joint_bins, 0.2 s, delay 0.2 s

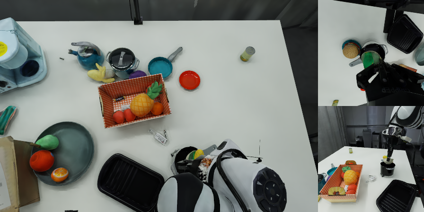R joints 8 -6 -25 -150 23 148 -31, 434 -95 136, 14 22 -96, 7 97 23, 4. Camera 450 0 782, 29 -3 -96, -11 -99 0

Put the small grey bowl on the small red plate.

130 152 132 151 120 132 131 0
